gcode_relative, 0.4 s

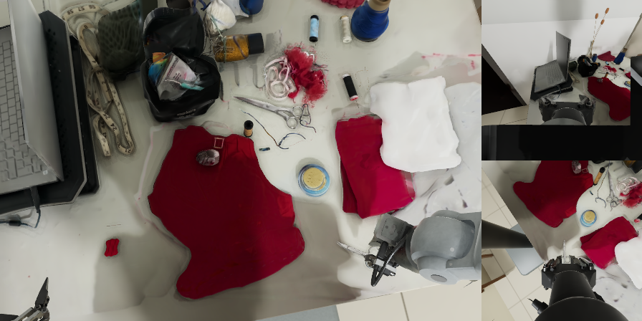R 240 -277 56, 10 14 -98, 83 -55 1, 27. L 292 337 208, 78 -20 -59, -26 -97 -1, 89. Camera 159 -9 1215, 25 -5 -97, -18 -98 0

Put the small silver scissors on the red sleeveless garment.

T1 G91 G1 X2.3 Y2.2 Z-14.0 A0.0 B0.0 C0.0 S26.3
